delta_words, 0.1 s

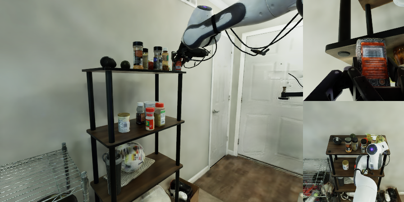R 167 -79 961, -21 67 72, -96 0 -27, 48. Camera 308, 0 16 99, 100 0 0

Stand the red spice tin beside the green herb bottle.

R right 1 up 8 near 2 tipaway 0 close 40
